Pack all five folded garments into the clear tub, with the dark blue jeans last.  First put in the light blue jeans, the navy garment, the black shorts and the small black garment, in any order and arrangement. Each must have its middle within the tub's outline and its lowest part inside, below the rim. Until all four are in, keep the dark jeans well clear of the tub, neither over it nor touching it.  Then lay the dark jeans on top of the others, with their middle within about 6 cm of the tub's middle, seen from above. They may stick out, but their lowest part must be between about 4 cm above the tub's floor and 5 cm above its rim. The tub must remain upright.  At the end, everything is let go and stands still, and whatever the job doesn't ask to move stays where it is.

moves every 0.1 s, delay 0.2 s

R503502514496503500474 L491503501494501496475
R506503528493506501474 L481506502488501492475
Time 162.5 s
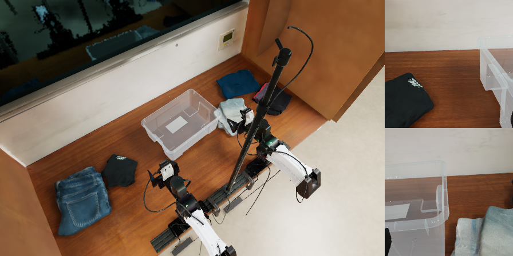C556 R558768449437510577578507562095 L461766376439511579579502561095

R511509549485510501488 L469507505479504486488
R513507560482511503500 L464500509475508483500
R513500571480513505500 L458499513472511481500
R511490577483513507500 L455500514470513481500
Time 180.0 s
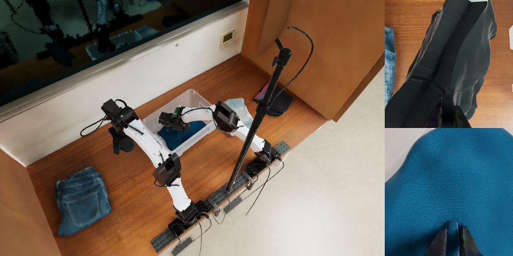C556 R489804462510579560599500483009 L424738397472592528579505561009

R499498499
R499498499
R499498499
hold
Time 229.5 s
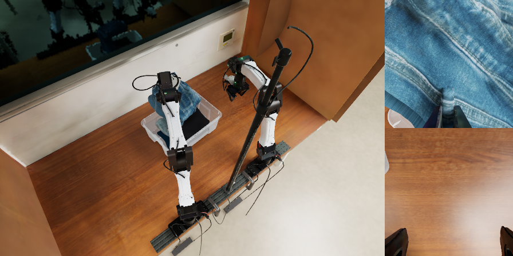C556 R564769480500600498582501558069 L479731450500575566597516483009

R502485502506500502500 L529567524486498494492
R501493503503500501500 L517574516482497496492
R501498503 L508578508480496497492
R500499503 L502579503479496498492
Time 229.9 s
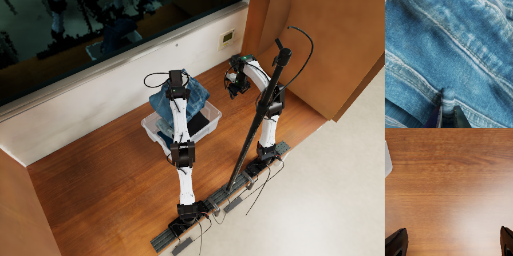C556 R565764480498600503581500558069 L490744461506578563597509479009

R499499503 L501572499481497499492
R499499502 L503564497482498500492
R499499502 L505560496483499500492
L505545494487499500492
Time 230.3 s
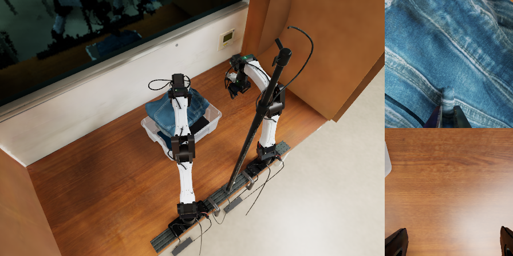C556 R565764480497600504581500558069 L490759464505585553598506481009

L505530492490499499492
L505525491491499499492
L505525491491499499492
L505525491491499499492
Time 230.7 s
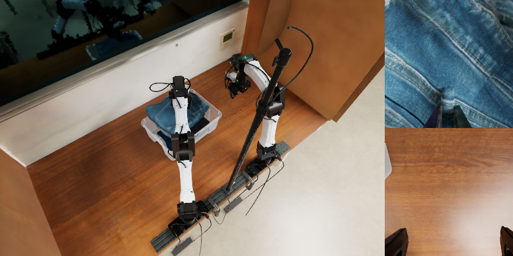C556 R565763480497600505581500558069 L490764465505587549598506481009

L505525491491500499492
L505524491491500499492
L504522492492500499492
L503516494494500500492
L501511496496500500492
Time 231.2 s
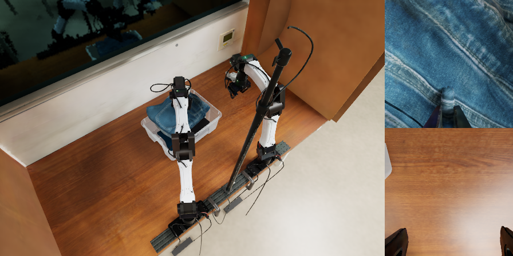C556 R565763480497600505581500558069 L491767464505589546598504481009

L501511496497500500492
L501510497
L501508497
L501506496
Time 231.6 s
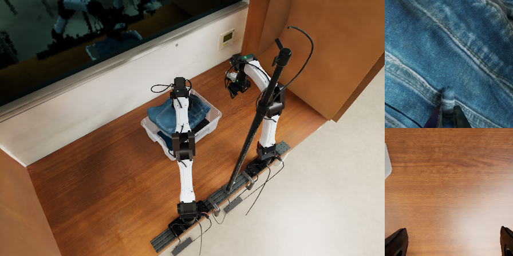C556 R565763480497600505581500558069 L491768463504589545598504482009

L501505498
L501504498
L501502498
L501501498
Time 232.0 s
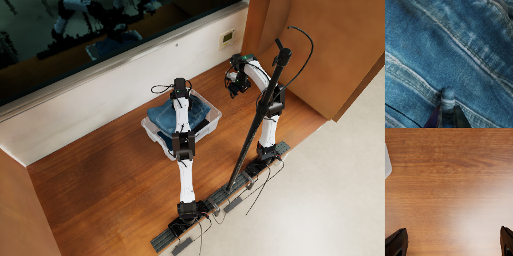C556 R565763480497600505581500558069 L491769463504589544598504482009

L500501498
hold
hold
hold
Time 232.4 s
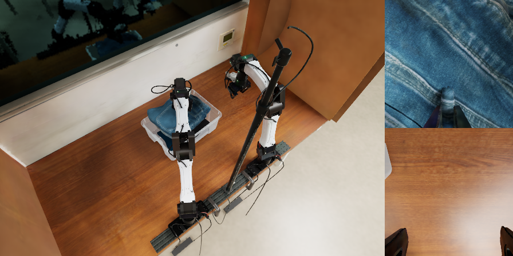C556 R565763480497600505581500558069 L491770463504590544598504482009

hold
L500495497499500500540
L500491495499500500540
L500487494500500500540
L501484495501501499523
L497474493503500501515
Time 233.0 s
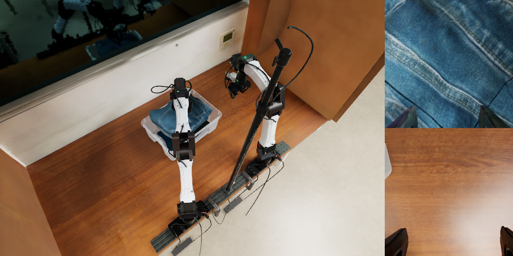C556 R565763480497600505581500558069 L490769462503591542598505482055

L494464492506500504500
L480455478506495506500
L466447462505491507500
L452449445501486505500
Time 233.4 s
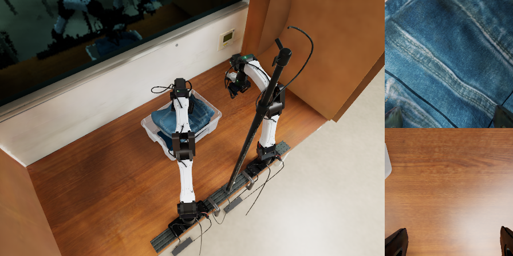C556 R565763480497600504581500558069 L491769458503592538598504482069

L440452439500481504500
L432461434498478503500
L435466435498478502500
L442469438498480502500
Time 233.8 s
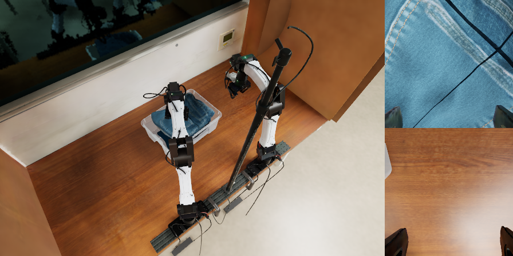C556 R565763480497600504581500558069 L478763436498597526600503496069

L445470441499482502500
L455471454501485503500
L463473464503489504500
L476475481505494505500
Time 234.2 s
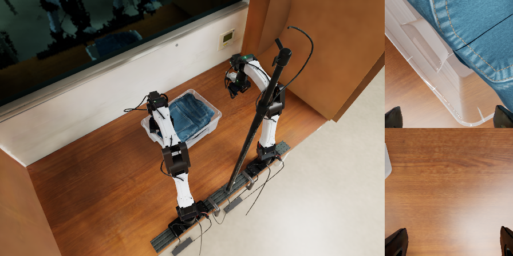C556 R565763480497600504581500558069 L462761415498599513599500517069

L483476491506497506500
L488476498507499506500
L488476499508499506500
L488476500508499507500
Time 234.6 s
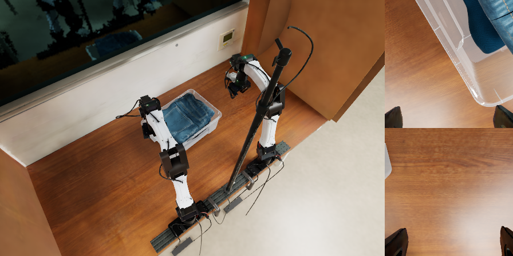C556 R565763480497600504581500558069 L459761410498600510598500522069

L488476500508499507500
L490478500507500506500
L492483502506500504500
L494490503504500503500
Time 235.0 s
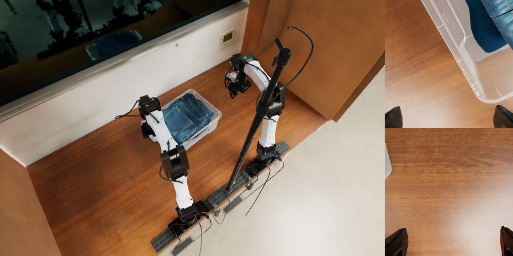C556 R565763480497600504581500558069 L457756409495599513597502522069

L497496503
L498499503
L499499502
hold
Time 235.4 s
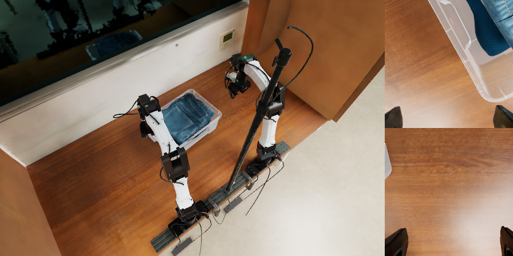C556 R565763480497600504581500558069 L456755409493599515597503522069

hold
hold
hold
hold
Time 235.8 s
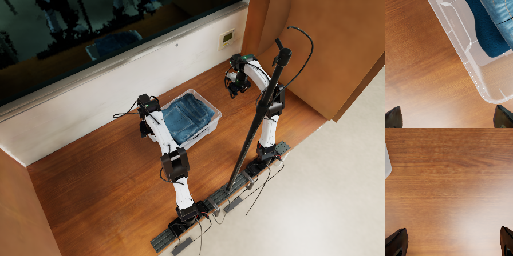C556 R565763480497600504581500558069 L456755409493598516597504522069

hold
hold
hold
hold
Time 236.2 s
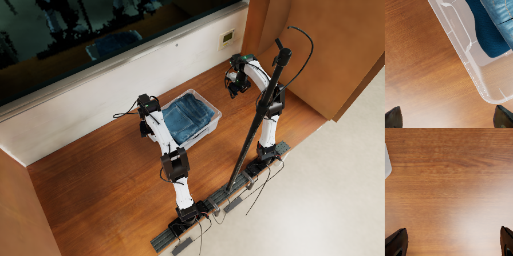C556 R565763480497600504581500558069 L456755409493598516597504522069

hold
hold
hold
hold
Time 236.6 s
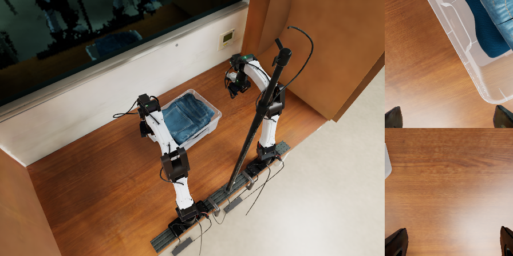C556 R565763480497600504581500558069 L456755409493598516597504522069

done
